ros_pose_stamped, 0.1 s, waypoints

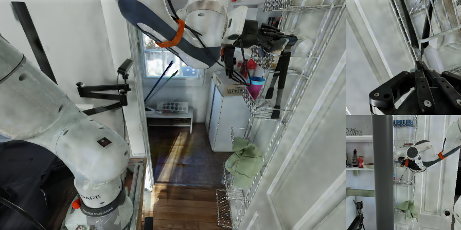R 574 193 540, 98 -17 -11, 20 91 37, 5. Camera 192 -282 592, 6 84 -53, 100 -6 0
pose: {position: {x: 0.5741, y: 0.1933, z: 0.5404}, orientation: {x: 0.202, y: 0.718, z: 0.070, w: 0.662}}
gripper: {position: 0.0049}

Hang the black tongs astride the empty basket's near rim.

pose: {position: {x: 0.5650, y: 0.1645, z: 0.5883}, orientation: {x: 0.208, y: 0.732, z: 0.071, w: 0.645}}
gripper: {position: 0.0000}
